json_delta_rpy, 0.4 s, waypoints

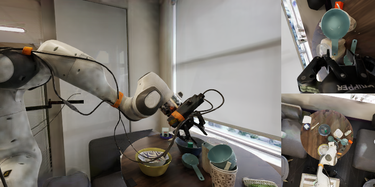R 636 -164 190, 60 -26 -75, -70 26 -66, 53. Camera 171 -556 418, 44 89 -7, 90 -44 -2

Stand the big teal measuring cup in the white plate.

{"arm": {"position": {"x": 34.9, "y": -9.4, "z": -36.4}, "rotation": {"roll": -0.3, "pitch": -0.7, "yaw": 2.2}, "grip": 0.61}}
